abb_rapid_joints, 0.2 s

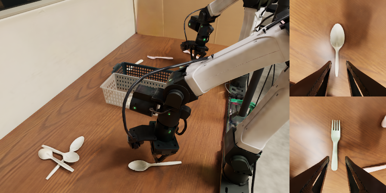R joints -37 92 53 -46 -9 -72, 234 -401 48, 16 8 -98, 55 -84 2, 40. L joints 3 75 38 -43 -3 -26, 222 280 50, 16 8 -98, 50 -86 1, 35. Camera 120 633 540, 30 -74 -60, -93 -37 0
T_ROB_R: MoveAbsJ [-37.3,91.8,52.7,-45.6,-9.2,-71.6], vmax, fine, tool0;
T_ROB_R: g_MoveTo 39.6;
T_ROB_L: MoveAbsJ [2.9,75.3,38.4,-43.0,-3.4,-25.8], vmax, fine, tool0;
T_ROB_L: g_MoveTo 34.9;

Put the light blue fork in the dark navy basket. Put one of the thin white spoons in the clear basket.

T_ROB_R: MoveAbsJ [-35.1,95.6,49.4,-39.8,-8.7,-67.8], vmax, fine, tool0;
T_ROB_R: g_MoveTo 39.4;
T_ROB_L: MoveAbsJ [4.2,80.2,34.9,-35.7,-3.3,-23.4], vmax, fine, tool0;
T_ROB_L: g_MoveTo 34.3;
